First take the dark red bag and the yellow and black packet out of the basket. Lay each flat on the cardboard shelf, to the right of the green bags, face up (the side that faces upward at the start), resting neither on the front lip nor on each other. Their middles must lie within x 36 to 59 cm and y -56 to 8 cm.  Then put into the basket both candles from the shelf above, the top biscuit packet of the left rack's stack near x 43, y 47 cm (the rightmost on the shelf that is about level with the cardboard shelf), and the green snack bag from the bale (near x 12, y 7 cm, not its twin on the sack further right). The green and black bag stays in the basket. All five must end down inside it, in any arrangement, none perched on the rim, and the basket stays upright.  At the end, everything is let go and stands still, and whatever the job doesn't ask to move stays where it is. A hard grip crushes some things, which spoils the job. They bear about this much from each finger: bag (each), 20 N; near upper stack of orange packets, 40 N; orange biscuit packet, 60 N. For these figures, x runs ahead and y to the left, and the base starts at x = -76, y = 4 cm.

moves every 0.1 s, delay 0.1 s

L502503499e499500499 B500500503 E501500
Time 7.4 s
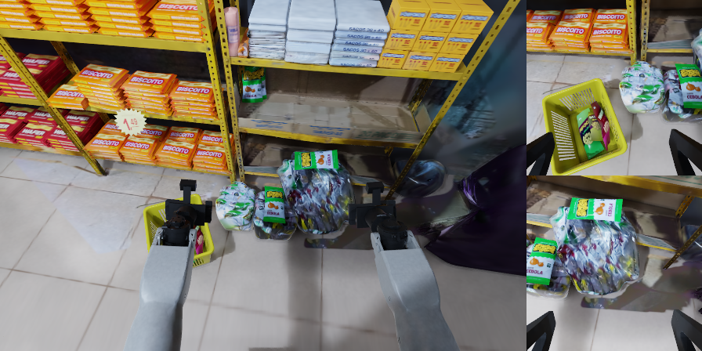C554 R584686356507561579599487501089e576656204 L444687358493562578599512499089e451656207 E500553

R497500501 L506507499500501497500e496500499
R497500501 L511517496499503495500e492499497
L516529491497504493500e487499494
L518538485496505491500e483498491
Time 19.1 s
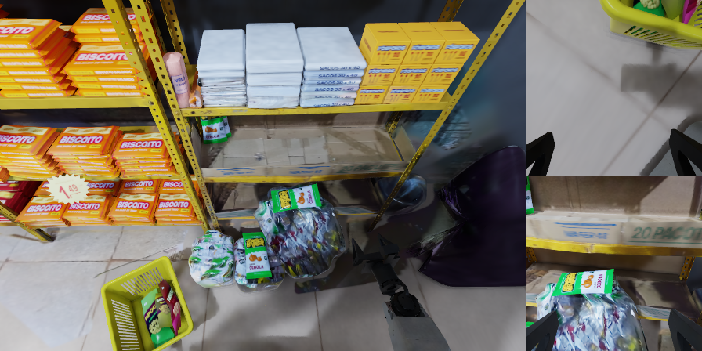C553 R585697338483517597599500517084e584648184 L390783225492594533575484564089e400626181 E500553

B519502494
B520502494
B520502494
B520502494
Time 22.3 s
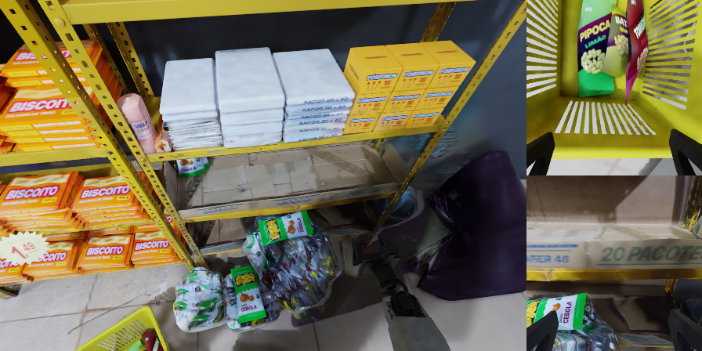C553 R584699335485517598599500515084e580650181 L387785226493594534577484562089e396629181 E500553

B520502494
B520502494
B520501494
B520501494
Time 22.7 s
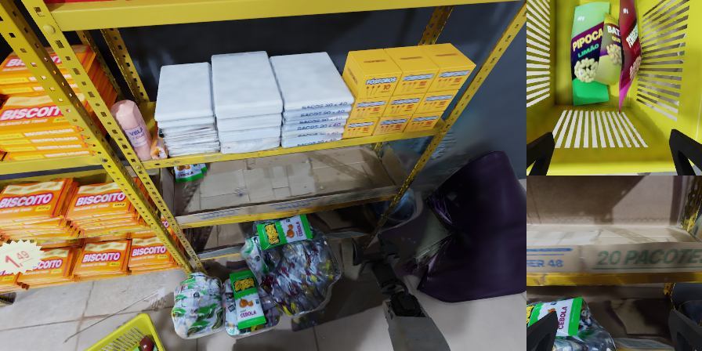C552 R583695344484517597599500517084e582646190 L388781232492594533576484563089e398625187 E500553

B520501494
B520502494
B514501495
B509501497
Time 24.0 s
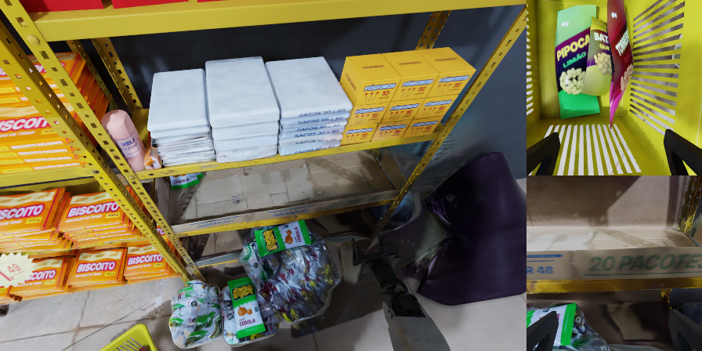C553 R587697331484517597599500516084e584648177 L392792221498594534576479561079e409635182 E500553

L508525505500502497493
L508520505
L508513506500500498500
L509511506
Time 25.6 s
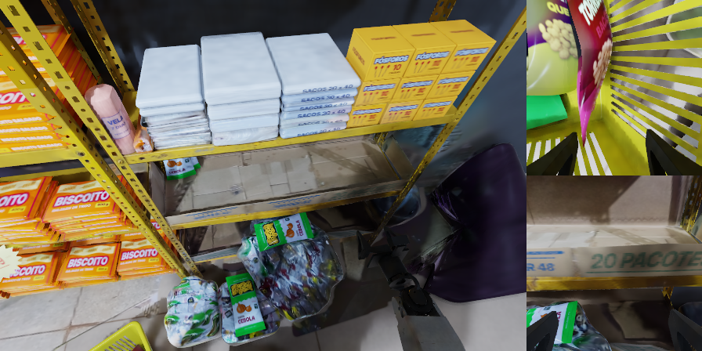C553 R579683336483517597599500517084e579649178 L396802228515593535576467556052e422648202 E500553

R500497500 L502511502500501499500
L502510502501501499500
L502509501
L501503500500501499495
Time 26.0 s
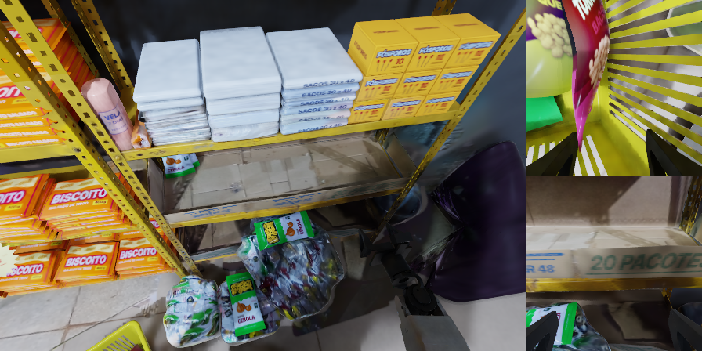C552 R584675339484516597599500517084e584644180 L402798232517592535576465554052e426644205 E500553

L501499502499500500495e475493482
L505497502e476492482
L490498492
L489500494
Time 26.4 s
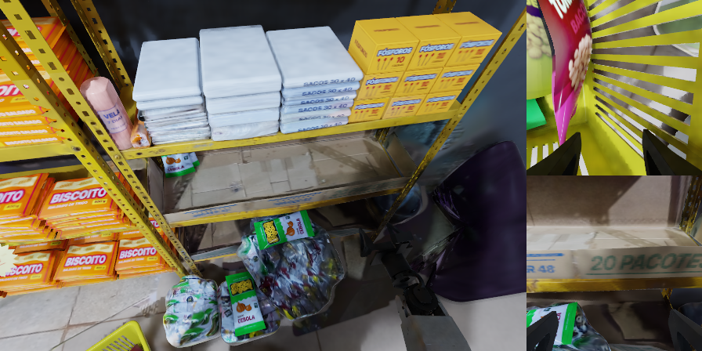C552 R586677339482517597598500518084e588647180 L408799232519592536575463555047e426645201 E500553

L497502498
L500502500
L502502501
L501502500
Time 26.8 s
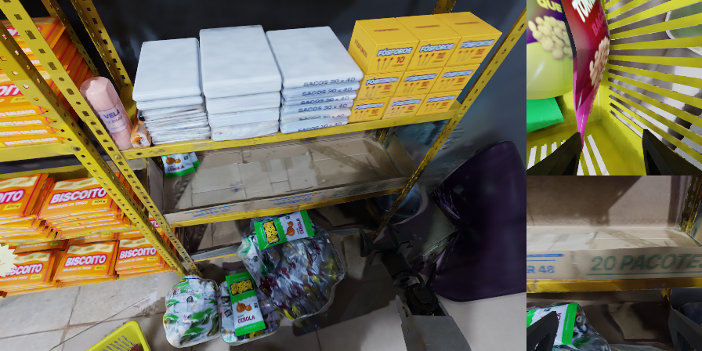C552 R586677339482517597598500518084e588647180 L405799230517592535576465555047e425645200 E500553

hold
hold
L500502499
hold
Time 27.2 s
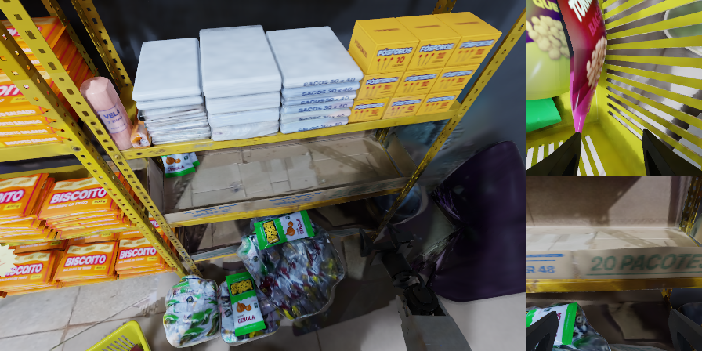C552 R586677339482517597598500518084e588647180 L405799231517592535576465555047e425645201 E500553

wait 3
L500506499500501499500
L499510499500502498500
L501516502499503498500
R500503500 L504519504500503497500
R500505500 L498520501500503498500
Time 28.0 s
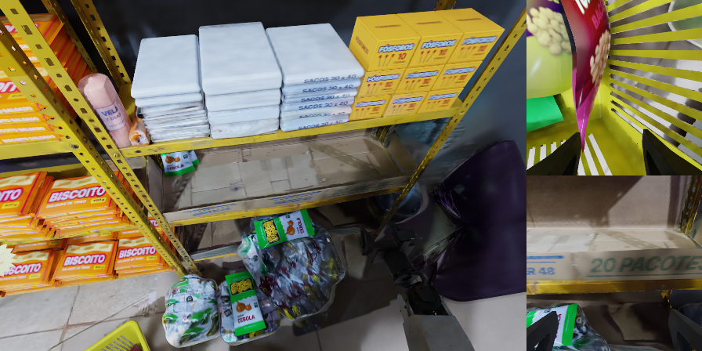C552 R586674339482516597598500518084e588648179 L406800229520592533576464554047e429647204 E500553

R500504500 L496521499500504497500
L493521499500504497500
L493521499499503498500
L495521500499503498500
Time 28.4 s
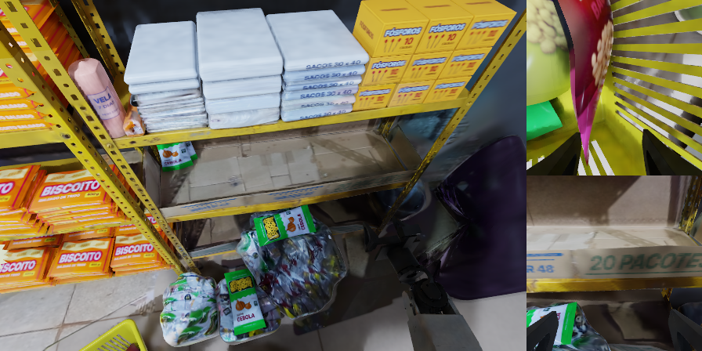C553 R582668339482517597598500518084e585647178 L401799227526591532577461551047e423647202 E500553

L497521502500504498500
R500497500 L497522503500503498500
R500498500 L497522503500503498500
L499522504
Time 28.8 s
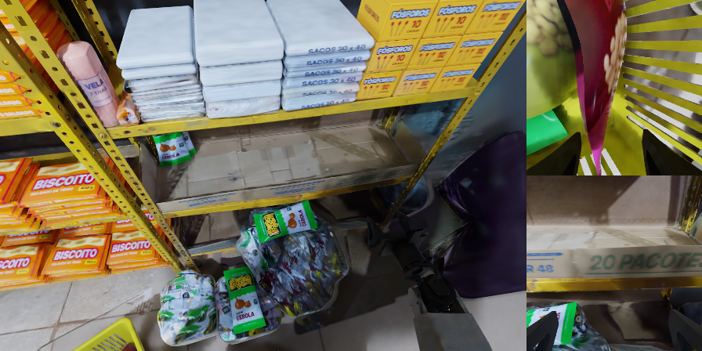C553 R583659339482517597598500518084e587646177 L402797227530591530578459548047e422645203 E500553

L501523505500502499500
R500498499 L503522506
R500497499 L504520507
R500498499 L504518508
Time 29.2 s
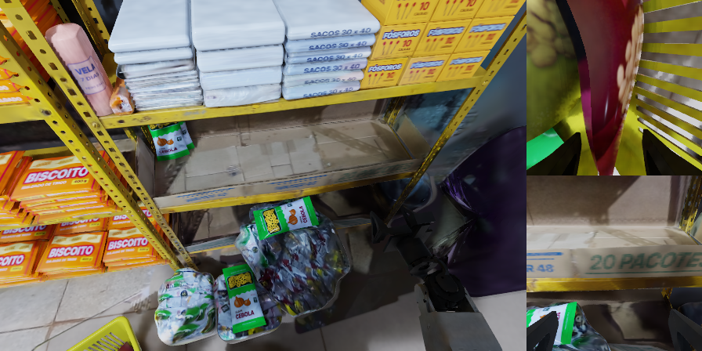C553 R583652338483516597598500517084e586646176 L401797228531591528579458546047e420645204 E500553

R499497500 L505517506
R500497500 L505512504
R500497500 L504508503
R500497500 L503504504500500500495
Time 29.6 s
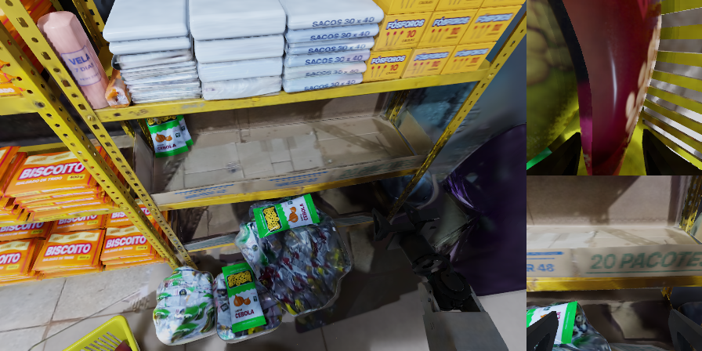C554 R584649334483517597598500518084e588647173 L403797226532590529579458545047e423646202 E500553

R499497500 L504503505501500500495e496501498
L502502504501500500493
L501502504500500500493
L501502504500500500493
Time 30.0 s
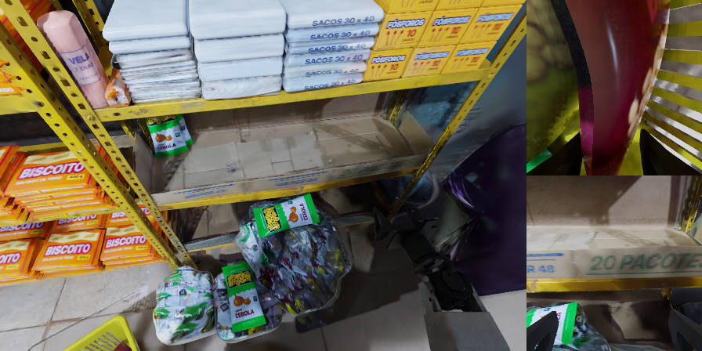C554 R584648334483517597598500518084e588647173 L403798226532591528579459545042e423646202 E500553

L502501503501500500493
L502501503501500500493
L501501502501500499493e500503498
L501502502501500499493e504504500
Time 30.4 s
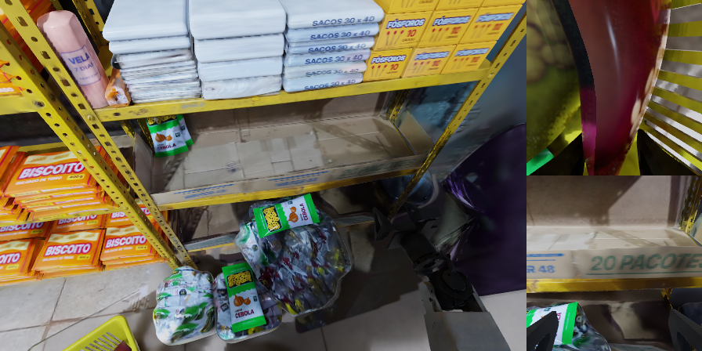C554 R584648334483517597598500518084e588647173 L403797226532591528579458545038e422646202 E500553

L502503504500500500493e501503498
R500502500 L501502504500500500493e497501495
L501501504501500500495e497501494
R501502500 L501501503501500500495e499502493
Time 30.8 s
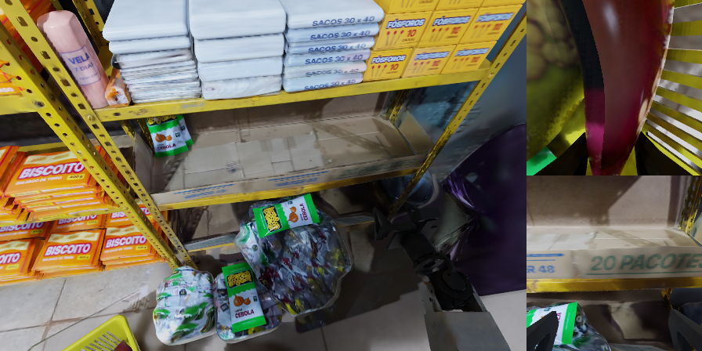C554 R584648334483517597598500518084e588647173 L404798226532591528579458545035e422646203 E500553

L501497496500500500506
L502494490
R499502500 L505485486
R499502500 L499479482e458474462
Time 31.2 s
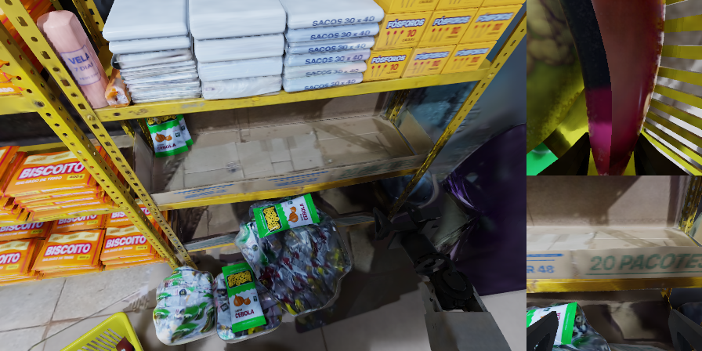C554 R584648334483517597598500517084e588647173 L405796229531591529580459545032e415642198 E500553

R500502500 L496474481499500499506e459472464
L495472477
L496472474
L492473477
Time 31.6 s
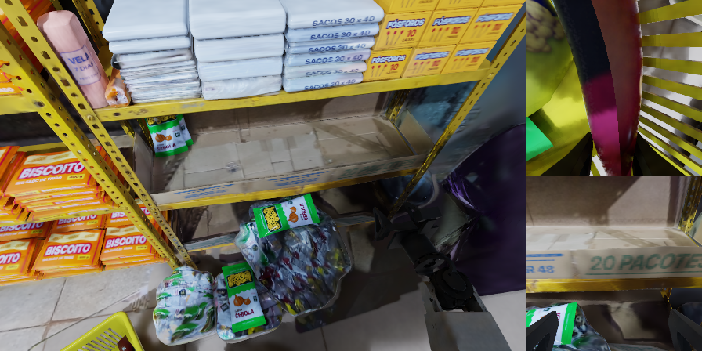C554 R584648334483517597598500517084e588647173 L408786229533589530579456544029e401632187 E500553

L492484480497500500506
L494495483
L496503485
L500504484
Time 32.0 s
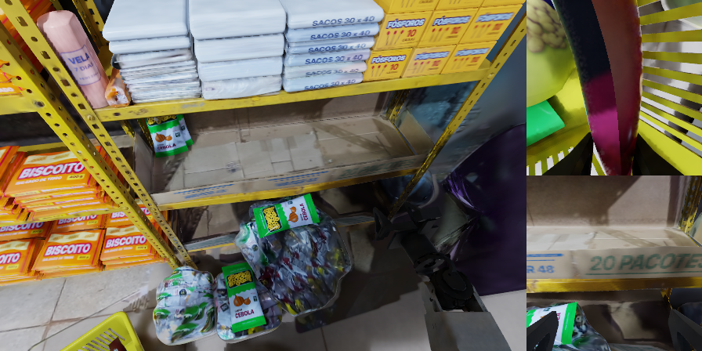C554 R584648334483517597598500517084e588647173 L405779227532590530579457544028e393625184 E500553

L500504484
L499503484
L499503489
L499502493
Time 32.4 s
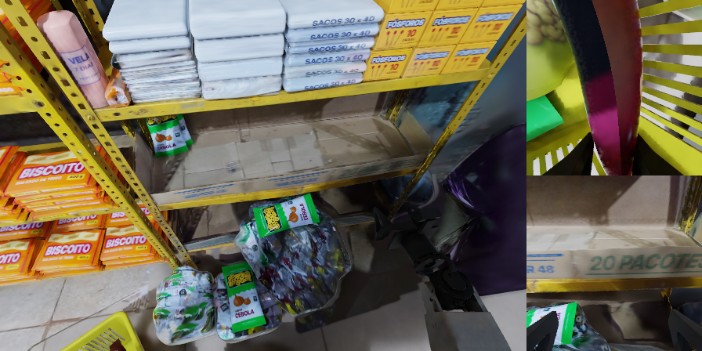C554 R584648334483517597598500517084e589647173 L406779226532590529579457544028e393625183 E500553

L499502496
L499502498
L500502499
L500502499
L499502499
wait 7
L496484500501500503500
L496481500501500503500
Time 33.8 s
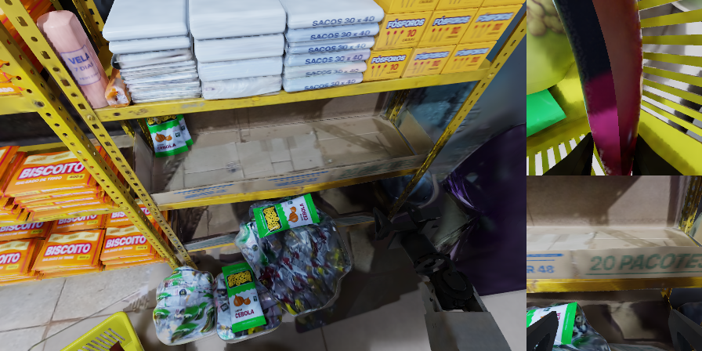C554 R585648334483517597598500517084e589647173 L406779224531591529579459546028e391622182 E500553

L492468498501500504500
L489478497499500505500
L493467501501501504500
L493476500501500504500
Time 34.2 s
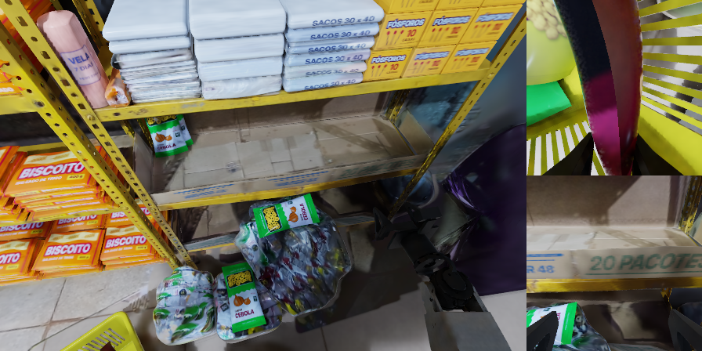C554 R585648334483517597598500517084e589647173 L403769224525592529581463546028e383613180 E500553

L498465498501500503500
L492475497500500504500
L494465498500501505500
L491474499500500505500
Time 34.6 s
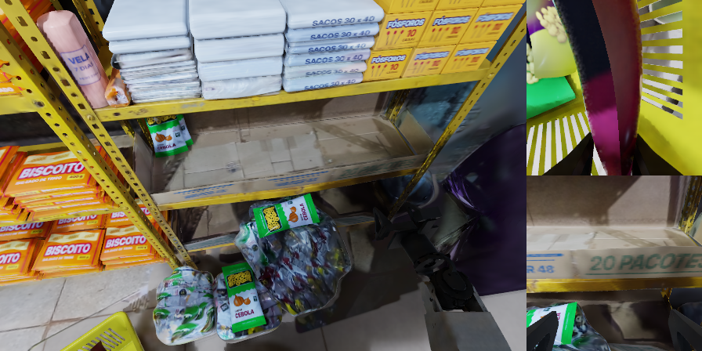C554 R585648334483517597598500517084e589647173 L401757223520593529583468546028e376602179 E500553

L496464502501501504500
L492475499501501504500
L496462500501501504500
L490451500501499508500
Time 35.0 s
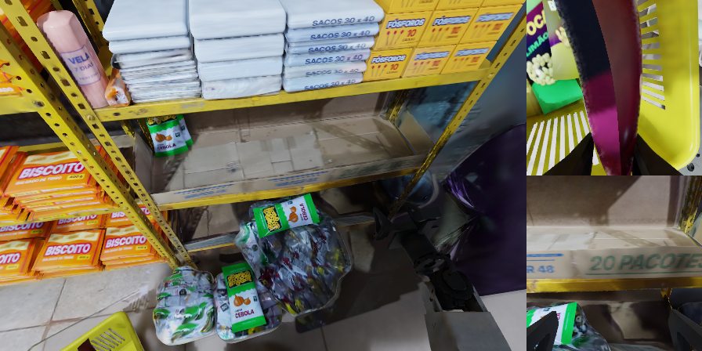C554 R585648334483517597598500517084e589647173 L399745223514594531584472546028e368590182 E500553

L505443513504497503500
L512443524506494499500e479454531
L518459528507494496500
L521473531507495494500
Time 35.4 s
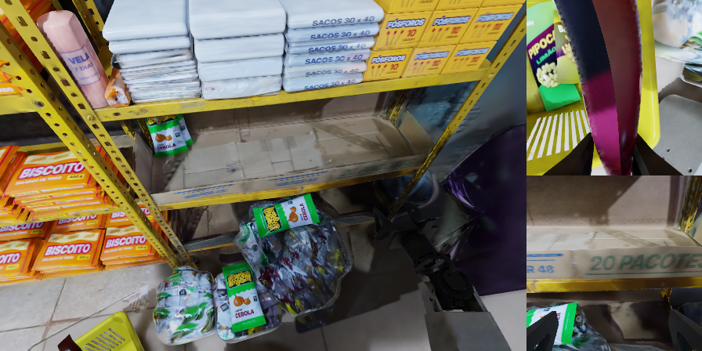C554 R585648334483517597598500517084e589647173 L401726228509593536581472551028e361575189 E500553

L522482529507494494500
L517488518504495495500
L518487518504496495500
L517484523506494495500
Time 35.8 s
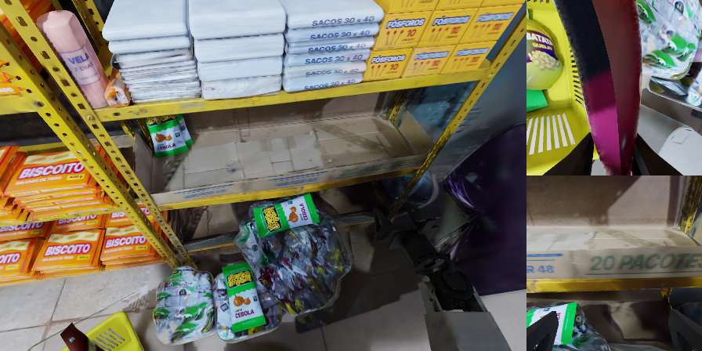C554 R585648334483517597598500517084e589647173 L409719237513589543575462555028e360572192 E500553

L520481529507494494500
L517487520505496495500
L516487519505496495500
L519484523506494494500
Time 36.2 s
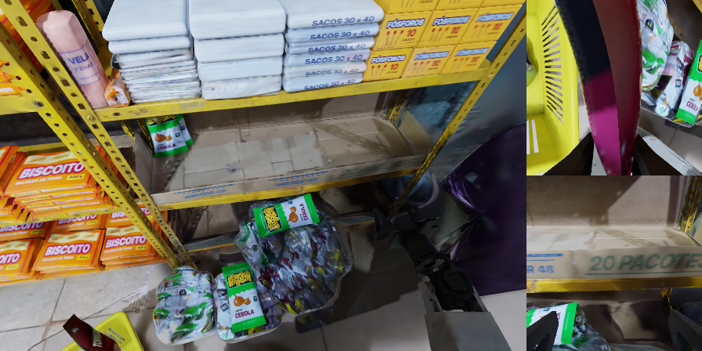C554 R585648334483517597598500517084e589647173 L415713246515585551568453557028e360572193 E500553

L523481528507493493500
L517486521505496495500
L516487520505496496500
L520484523506494495500
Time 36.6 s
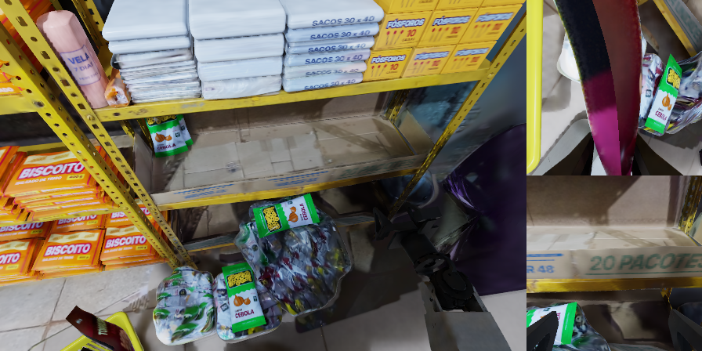C554 R585648334483517597598500517084e589647173 L420707254517580558560445558028e360572194 E500553

L525481527507493493500
L519486521505496494500
L517487520505496495500
L519484523505495495500
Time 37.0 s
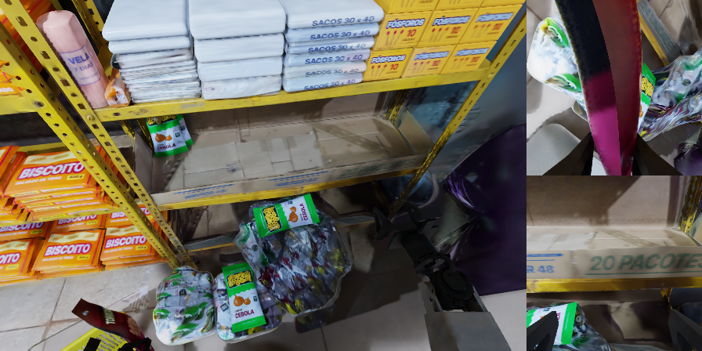C554 R585648334483517597598500517084e589647173 L427701262518575564551437559028e361575193 E500553

L524480528506494494500
L519485521505496495500
L522482526506494495500e508520486
L528475535507492494500e513530479
